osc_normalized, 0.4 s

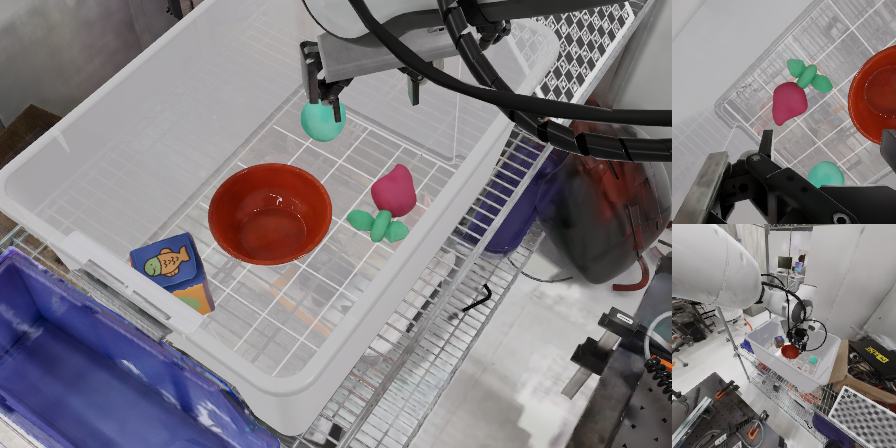R 689 -87 236, -8 -5 -100, 65 76 -9, 82. Camera 385 388 840, 34 -45 -83, -80 -60 0

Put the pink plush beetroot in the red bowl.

[-0.008, -0.130, -0.263, -0.001, 0.032, -0.289, -0.86]
